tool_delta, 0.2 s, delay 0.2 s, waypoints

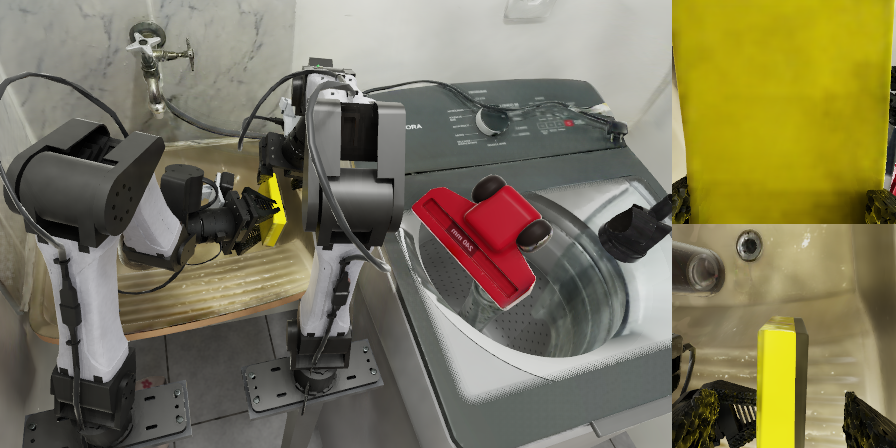R -17 618 598, -34 93 15, 93 31 20, 64. L -21 669 549, 82 31 47, 31 -95 8, 66. Camera 1253, 11 77 63, 99 -14 0

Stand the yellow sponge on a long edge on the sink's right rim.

R507503522498501501499 L500500500501500499497
